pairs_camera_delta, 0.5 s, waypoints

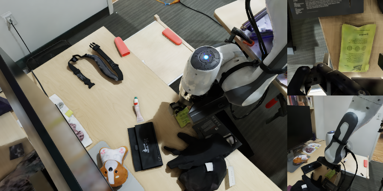R 158 52 859, 1 43 90, -88 43 -19, 81. Camera 832, 0 -45 -89

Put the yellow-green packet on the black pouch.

position x=-4 y=+18 z=+21 rotation rx=-1.0 ry=+0.5 rz=+1.3 grip=+1
